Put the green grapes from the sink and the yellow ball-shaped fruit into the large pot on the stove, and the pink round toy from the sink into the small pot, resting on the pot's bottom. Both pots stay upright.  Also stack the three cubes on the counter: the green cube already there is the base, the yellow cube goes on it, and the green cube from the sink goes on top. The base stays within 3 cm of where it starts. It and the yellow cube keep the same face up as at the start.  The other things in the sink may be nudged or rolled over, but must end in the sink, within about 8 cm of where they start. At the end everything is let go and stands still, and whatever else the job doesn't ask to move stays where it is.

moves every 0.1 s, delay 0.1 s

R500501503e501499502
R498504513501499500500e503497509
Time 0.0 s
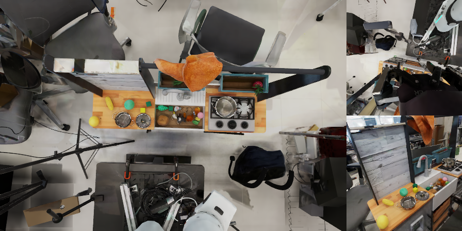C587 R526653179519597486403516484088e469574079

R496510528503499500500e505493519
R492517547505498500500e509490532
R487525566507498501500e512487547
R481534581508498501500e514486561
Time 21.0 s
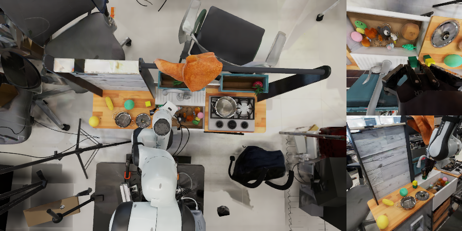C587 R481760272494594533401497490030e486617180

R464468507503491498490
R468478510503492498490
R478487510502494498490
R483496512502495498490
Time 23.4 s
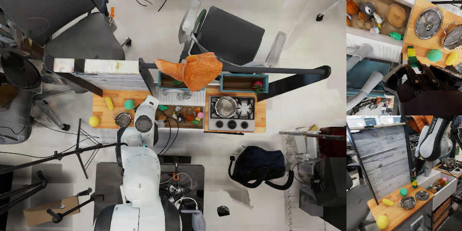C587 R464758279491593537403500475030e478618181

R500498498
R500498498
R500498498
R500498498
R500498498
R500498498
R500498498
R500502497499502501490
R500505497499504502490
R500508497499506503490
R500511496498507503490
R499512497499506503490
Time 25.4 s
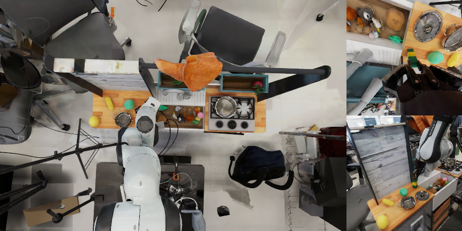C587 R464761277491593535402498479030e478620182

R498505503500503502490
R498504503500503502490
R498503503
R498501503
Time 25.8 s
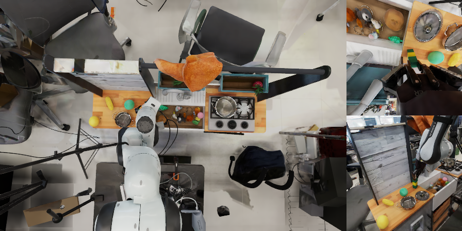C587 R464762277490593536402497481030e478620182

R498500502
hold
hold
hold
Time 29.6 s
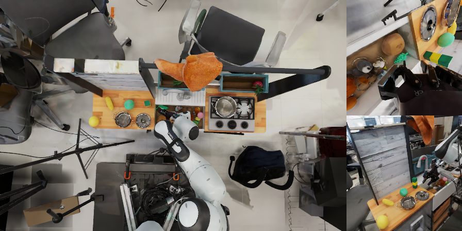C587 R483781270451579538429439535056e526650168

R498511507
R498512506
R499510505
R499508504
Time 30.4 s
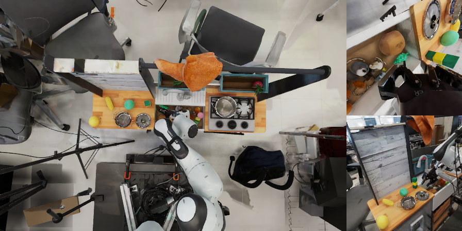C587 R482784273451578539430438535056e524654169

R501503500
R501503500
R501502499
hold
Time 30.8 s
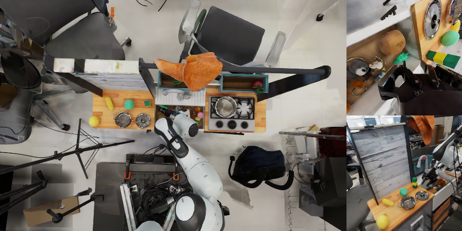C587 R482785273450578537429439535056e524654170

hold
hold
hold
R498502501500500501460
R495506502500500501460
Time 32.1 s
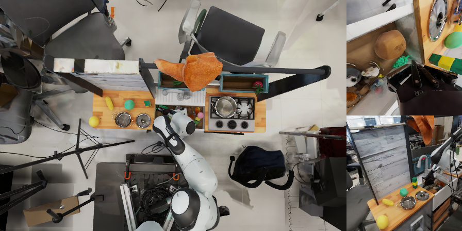C587 R478790274449578536429438534000e520660172

R496514506e490513505
R497513505e490511505
R498512505
R498511505
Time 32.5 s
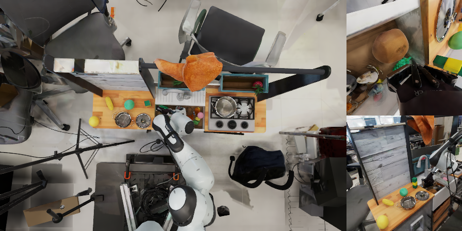C587 R477795275448578536430437534000e518663173

R499511504
R500511503
R500511502
R500511502
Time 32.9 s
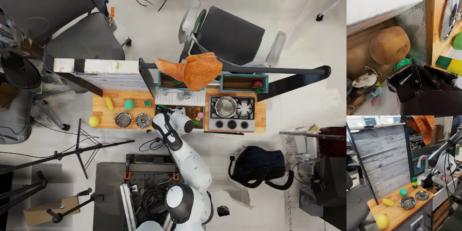C587 R476797276449578536430437534000e516665174

R500508501
R500506501
R500504501
R501503501
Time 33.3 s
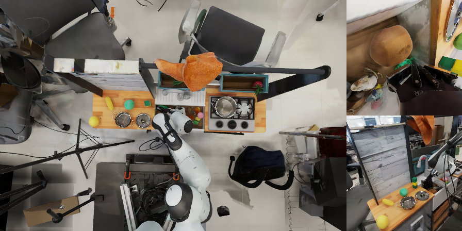C587 R476798276448578537430437534000e515667174

R501503500
R501503500
R500503500e497500502
R500503500e497500502
R500502500
R501502499
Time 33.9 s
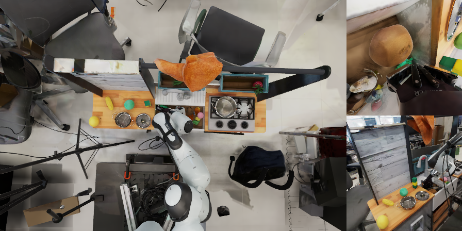C587 R476798277448577537430437534000e515667174

R501502499
R501501499
R502501499
R502501499
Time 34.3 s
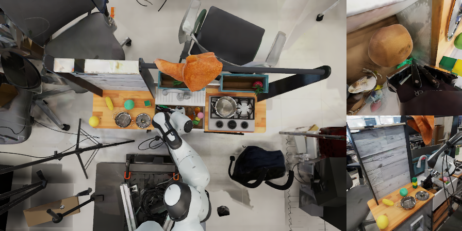C587 R476799277448577537430437534000e514667174

R502501499
R501501499
R501503499
R501505499
R501505499
R502505498
R502504498
R502504498
R502504498
R502504498
R502504498
R502504498
R502504498
R502504498
R502504498
R502504498
R502504498
R505504496499501498500
R508504493499501496500
R511503490498502492500
R514503487498503489500
R514503486498503489500
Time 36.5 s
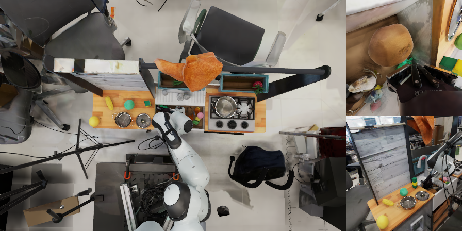C587 R476799277450578537429438533000e514666175

R512503486497503492500
R510502486497503495500
R510500487497503496500
R507491486498503497500
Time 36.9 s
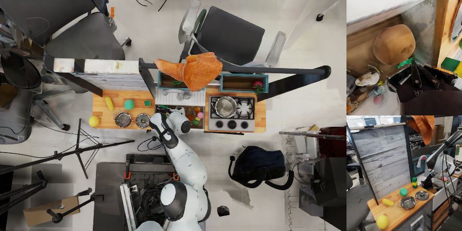C587 R478799276455581537425443533000e513663176

R504483484498503498500
R506478486498499494500
R508473490499494490500e495458507
R511473496500490486500
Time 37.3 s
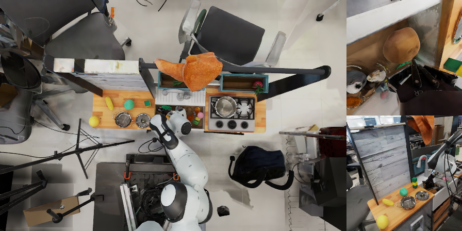C587 R481799273458583536422447533000e512661177

R511476501501486483500
R504480500501489487500
R502485499501489488500
R502489497501490489500
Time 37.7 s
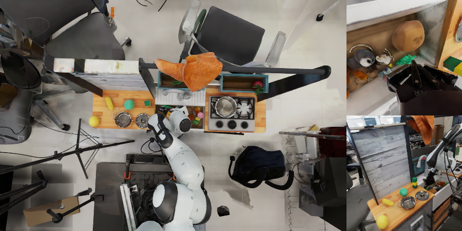C587 R487795275467589533412458524000e508654180

R504491496501490490500
R502492497501491492500
R502492498502491492500
R502492499502491492500
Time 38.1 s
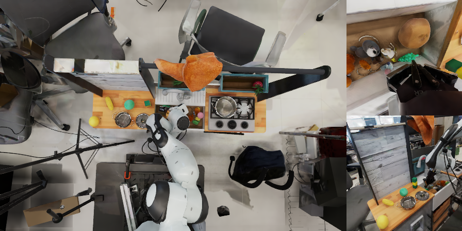C587 R490794275473591530407467516000e504651182

R502492500502491491500
R501493500502492492500
R497493500502494494500
R494493499501496497500
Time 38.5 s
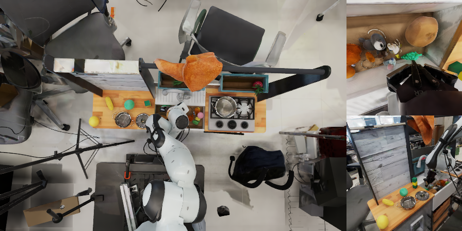C587 R492794276479593530404475509000e502650183

R493494498501497499500
R493494498
R494494497
R493494497
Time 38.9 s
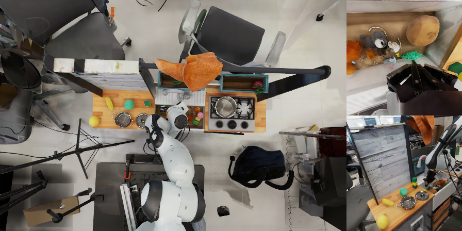C587 R492794276479593530403476507000e501650183

R494495497
R494495496
R495496496
R496497497
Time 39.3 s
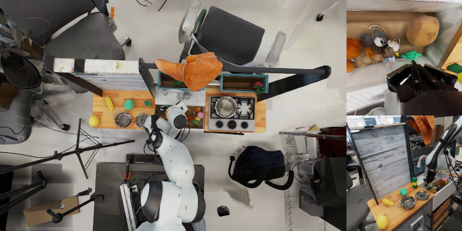C587 R491793276479593530403477505000e501649183

R498498498
hold
hold
hold
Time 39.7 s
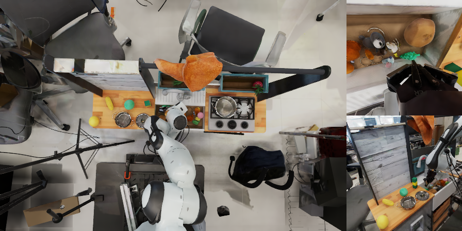C587 R491792275478593530403476506000e501648183

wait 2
R504505495495506497500
R508510488491512495500
R511513482486516492500
R511514480484518491500
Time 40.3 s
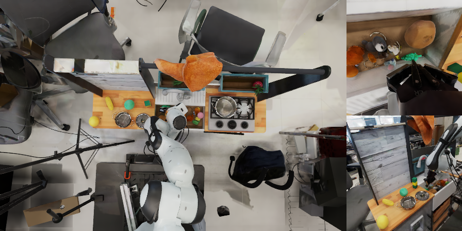C587 R493795272484595526404479516000e497648184

R508514484485517493500
R506513490488514494500
R503515497492509497500
R503518501495505499500
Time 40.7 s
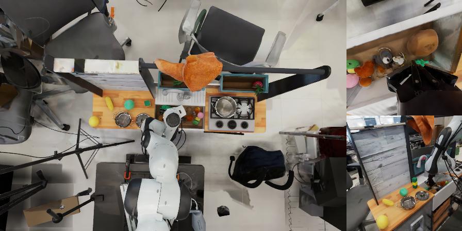C587 R495799267494599516406489532000e487648187

R502516504497503500500
R501517506
R500517507
R498515511
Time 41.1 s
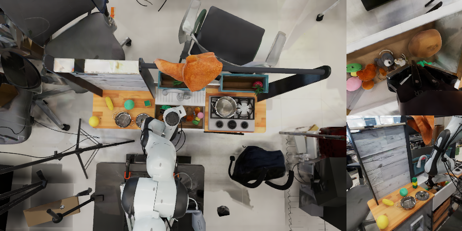C587 R496801267495599515407490535000e486649187

R498513513
R497511514
R497510514
R497510515
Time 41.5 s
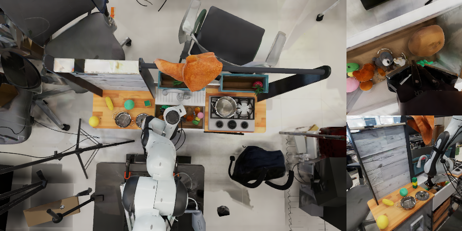C587 R496802269495599515407490535000e485652187

R498510514
R498509511
R497509508
R497509506
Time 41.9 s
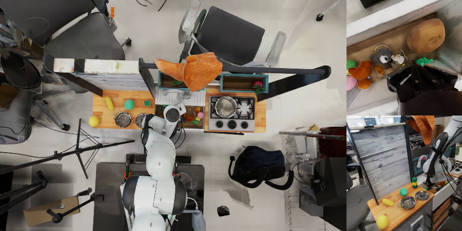C587 R496802271495599515407490535000e485654187

R497509504
R497508504
R497507505
R498504506
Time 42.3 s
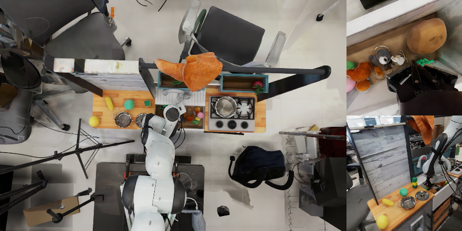C587 R495804271495599513407490536000e484655187

R499501505
R501499503
R502499501
hold
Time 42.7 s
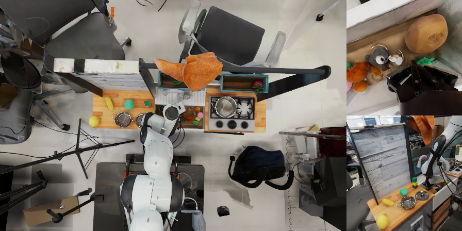C587 R495805272495599513407490536000e483657187

hold
hold
R499490496
R499481493
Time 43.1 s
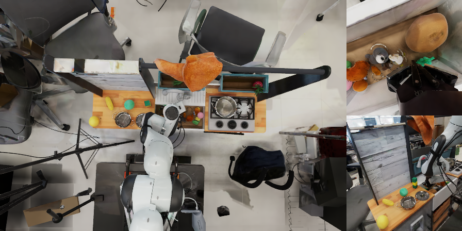C587 R495805273495599514407490535000e483656187

R497474495504494502500
R494468496508489503500
R491469499512485504500
R490471499514483504500
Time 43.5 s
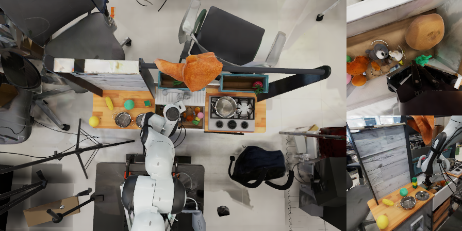C587 R494800274492598519405487527000e487654187

R490475500515481504500
R489477502515480503500
R491481500511486502500
R493484499508491501500
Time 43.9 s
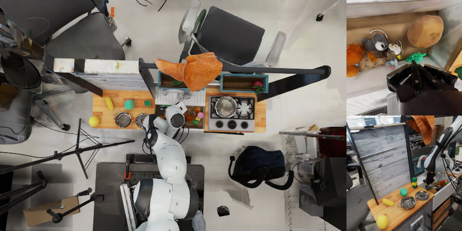C587 R493796276483594529402480509000e496651185

R493488498505495500500
R492490498503497499500
R492491498503498499500
R493491499502498499500
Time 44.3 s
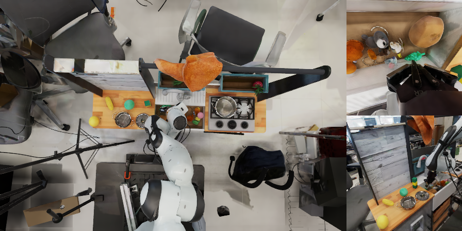C587 R493795276482593532402479505000e500650183

R495492498
R499493497
R501494497
R502496498
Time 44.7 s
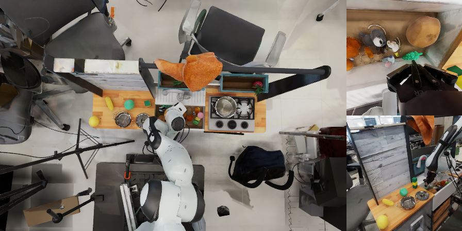C587 R491793276482593533402480503000e500649183

R501498499
hold
R499502500
R499502501
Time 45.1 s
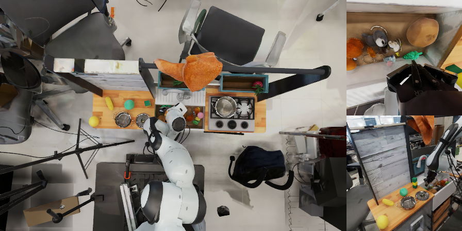C587 R492792275482593532402479504000e501648183

R499502501
R499502502
R499502502
R500502502
R500502502
R500502502
R500504502501500500540
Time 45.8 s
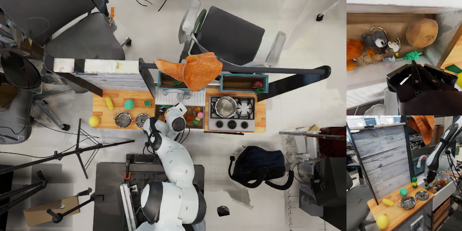C587 R491792275482593532402479504000e501648183

R499506502501500501540
R499509502501500502540
R499511503501500503540
R500512504501500503540
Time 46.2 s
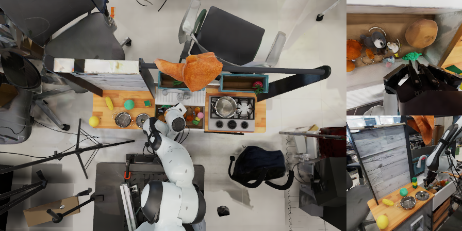C587 R491793275481593532402479504024e501649183

R501512504502500504540
R501512504502500504540
R501511504502500504537
R501515505502499503529
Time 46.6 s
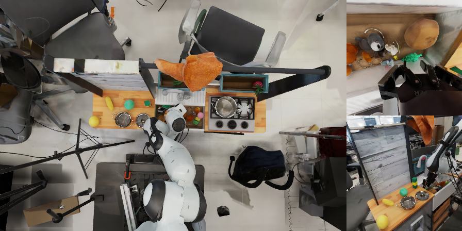C587 R490796275479592533403476506063e502652182

R500518507502499503520
R500517507501498502512
R499517506501498502500
R500516506
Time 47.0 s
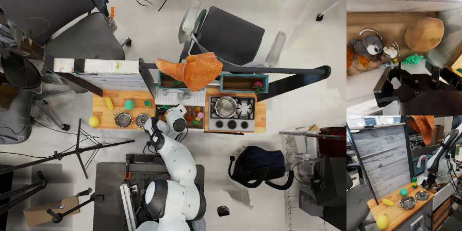C587 R490800275478592533404474506083e503656182

R499514507
R499514506
R499513506
R498514505
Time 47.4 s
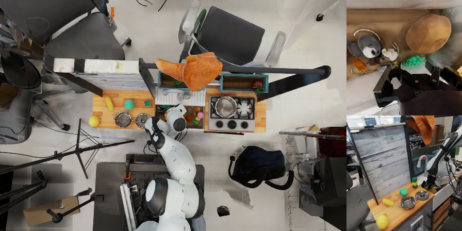C587 R489803276477591534404473507083e503660182

R498513505
R499510504
R500507504
R501505504
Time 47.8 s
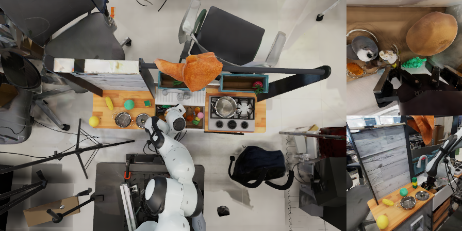C587 R488805276477591534404473507083e502662182

R501504503
R501504503
R500504502
R500503501
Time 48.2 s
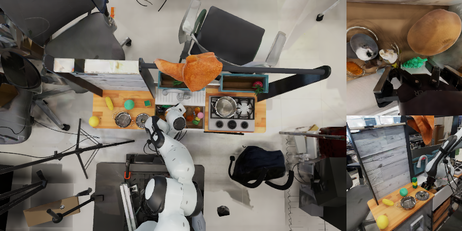C587 R489805277477591534404473505083e502663182

hold
hold
hold
hold
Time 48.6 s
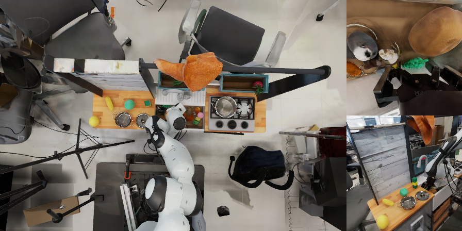C587 R489806277476591534404473504083e502664182

hold
R501499500500500500460
R501500500500500500460
R500500500500500500460
